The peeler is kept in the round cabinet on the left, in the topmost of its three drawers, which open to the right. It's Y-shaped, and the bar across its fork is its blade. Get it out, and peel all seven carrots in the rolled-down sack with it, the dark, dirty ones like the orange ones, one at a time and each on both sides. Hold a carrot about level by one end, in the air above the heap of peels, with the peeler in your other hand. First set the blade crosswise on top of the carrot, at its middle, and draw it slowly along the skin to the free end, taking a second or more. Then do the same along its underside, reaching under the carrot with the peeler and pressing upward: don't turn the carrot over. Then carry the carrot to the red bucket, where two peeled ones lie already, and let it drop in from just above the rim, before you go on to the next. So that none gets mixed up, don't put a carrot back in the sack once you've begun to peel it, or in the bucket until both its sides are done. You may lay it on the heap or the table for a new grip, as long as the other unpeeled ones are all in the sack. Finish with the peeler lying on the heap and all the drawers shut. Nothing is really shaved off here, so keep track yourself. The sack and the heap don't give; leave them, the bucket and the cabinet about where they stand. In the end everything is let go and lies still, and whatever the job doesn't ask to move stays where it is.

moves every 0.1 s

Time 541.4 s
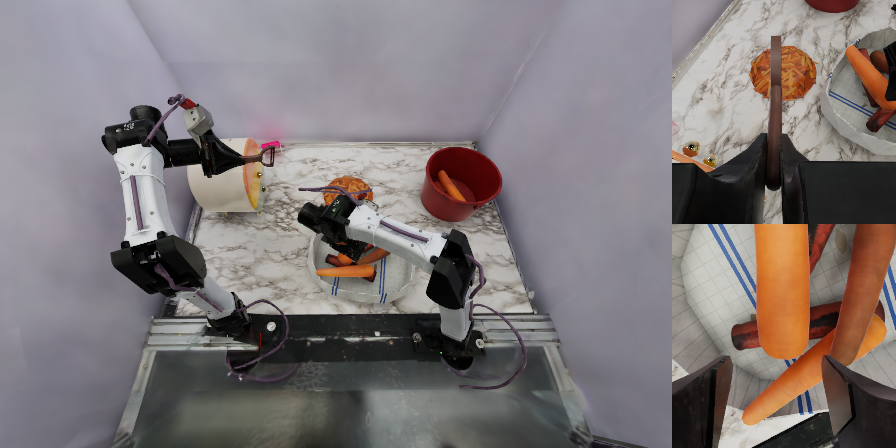C561 R506683336526589538583500444068 L441626370587527541542501409010

R504500499
hold
hold
hold
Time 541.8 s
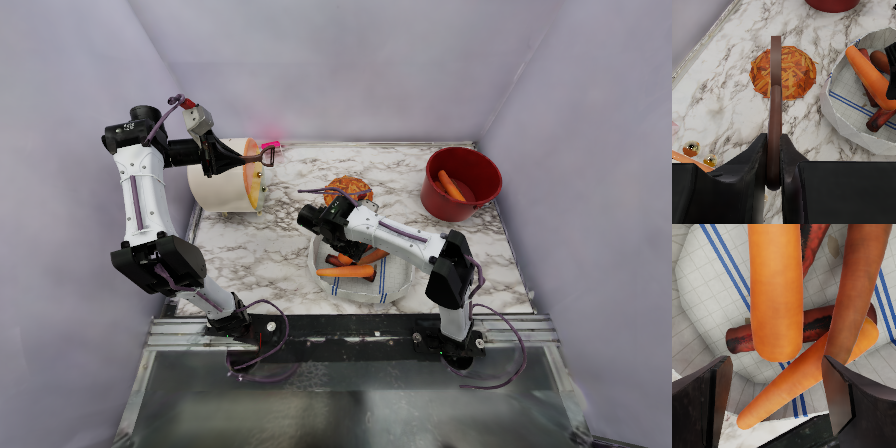C561 R507683336528588538583498444068 L441626370587527541542501409010

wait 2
R499514503
R500527507
R502538509499500501500
R502545511
R501541513
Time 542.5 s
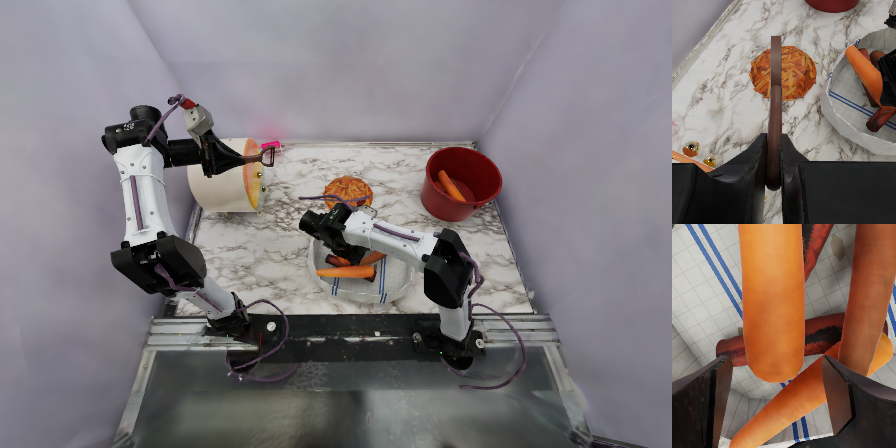C561 R507690336529588538583497444068 L441626370587527541542501409010

R501536513
R500524510
R500515507
R500508505
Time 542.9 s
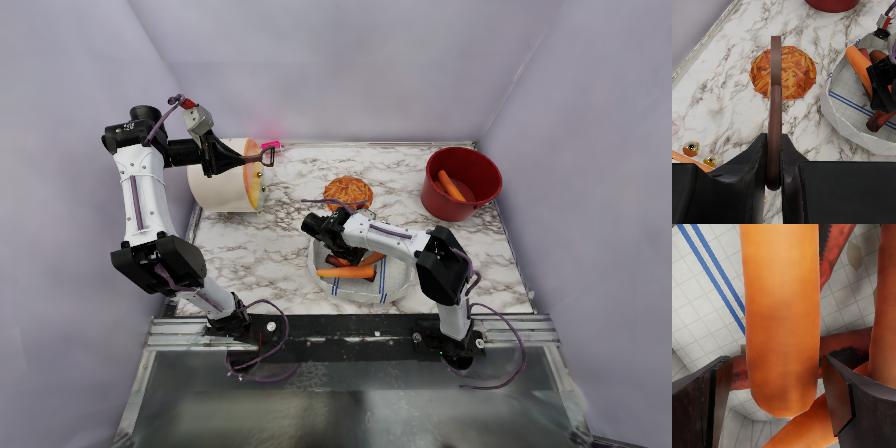C561 R507698339528588539583498444068 L441626370587527541542501409010

R501507503
R503507502
R504507501
R504506501
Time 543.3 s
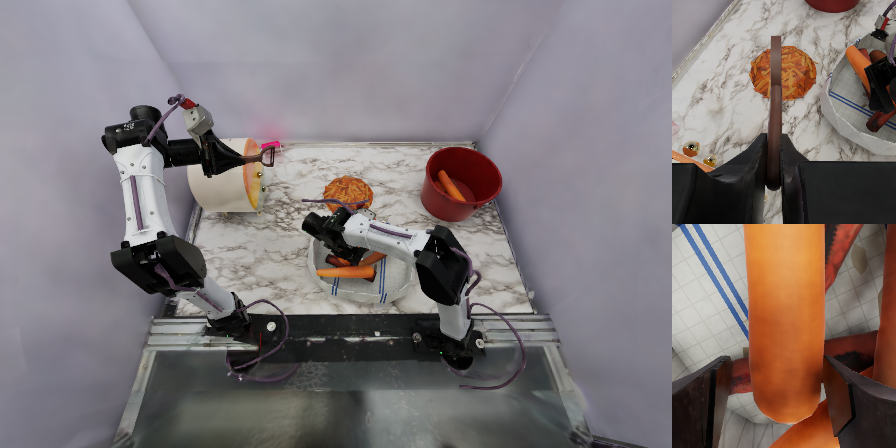C561 R507699339527588539583499444068 L441626370587527541542501409010

R502504500
hold
R499501498
R499501498
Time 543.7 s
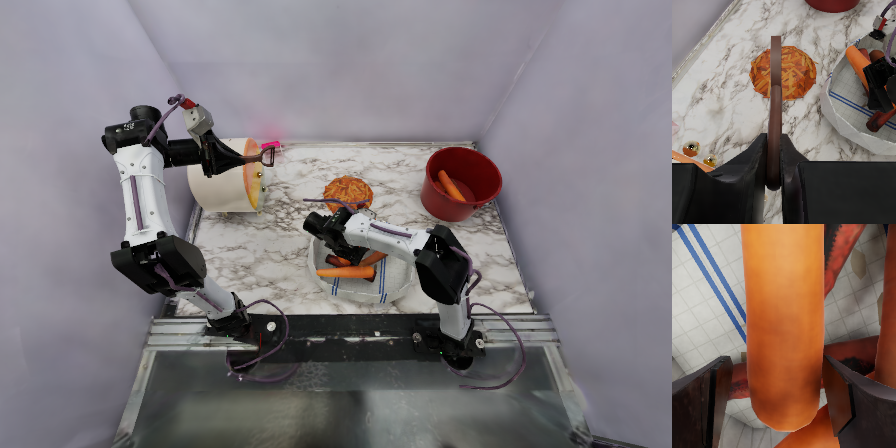C561 R508699340527588538583498445068 L441626370587527541542501409010

R499500498
hold
hold
hold
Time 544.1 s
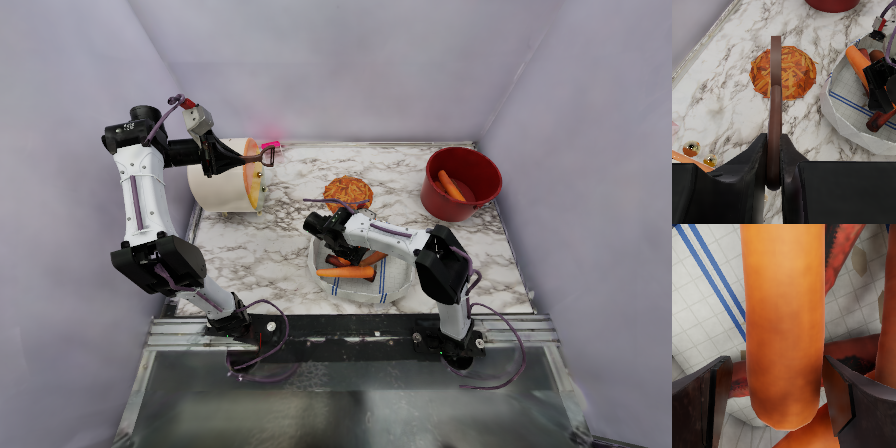C561 R508700339527589538583498445068 L441626370587527541542501409010

hold
R500500499500500500460
R500500499500500500460
R500500499500500500460
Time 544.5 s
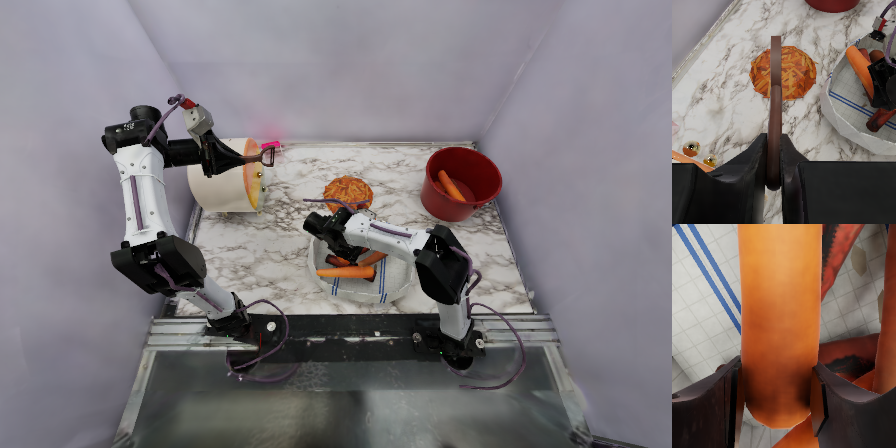C561 R508700339527589538583498445044 L441626370587527541542501409010

R500500500500500500460
R500500500500500500460
R500500500500500500460
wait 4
R502491498
R503482496
R505464493
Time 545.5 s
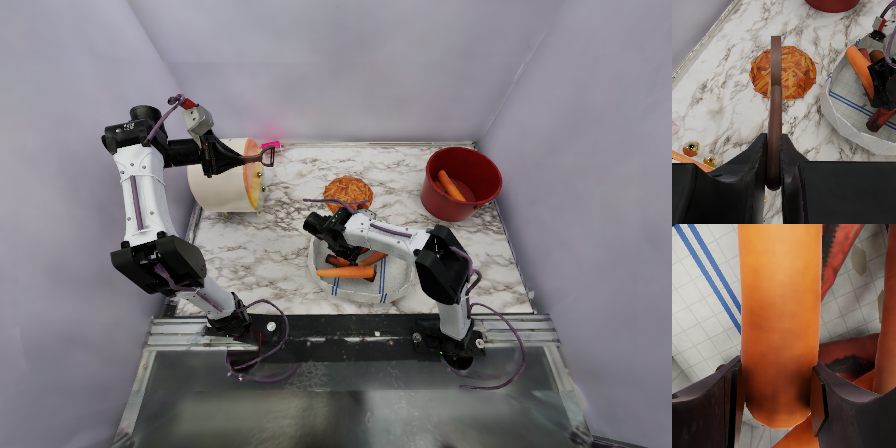C561 R508700339527589537583497445044 L441626370587527541542501409010

R506446490
R507435495501496498490
R506429501503491497490
R509435511504482492490
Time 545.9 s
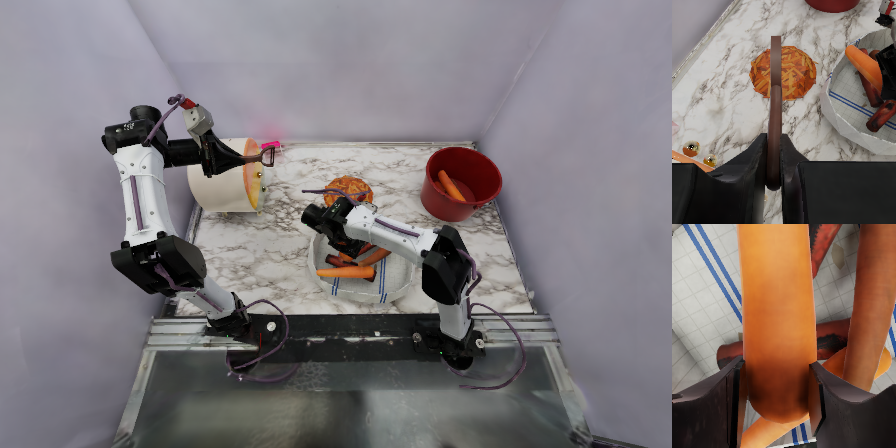C561 R508689338528589535585494448042 L441626370587527541542501409010

R513444519504473485460
R516453528505466480460
R518460537506462475460
R518468541506460472490
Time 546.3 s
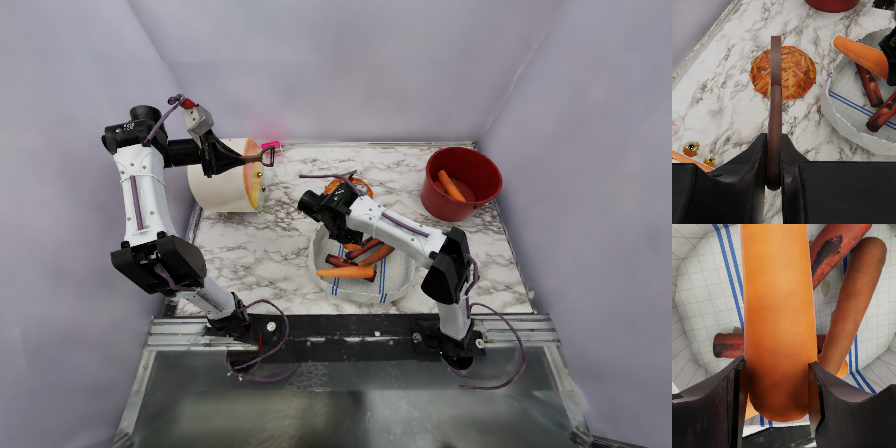C561 R509678343527586544595482476041 L441626370587527541542501409010

R518471545506459470490
R517468548507459471490
R512464551509459474490
R509461554510459475490
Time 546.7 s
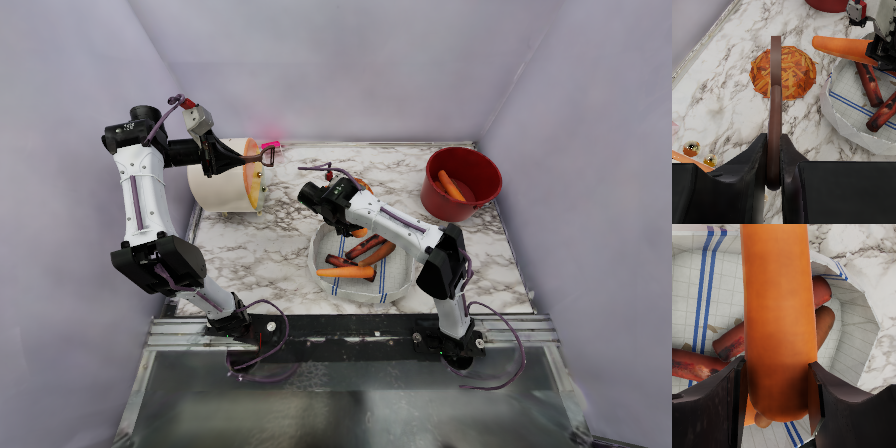C561 R514675352528580552590459515041 L441626370587527541542501409010

R507459555511459476490
R507458556513459477490
R507456555514459479490
R508454555519460482490
